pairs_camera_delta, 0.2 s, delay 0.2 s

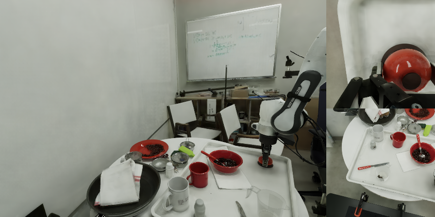R 540 282 833, 7 97 25, -58 24 -78, 65. Camera 534, -7 -97 -25

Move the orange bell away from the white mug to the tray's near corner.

position x=+0 y=+0 z=+0 grip=+18
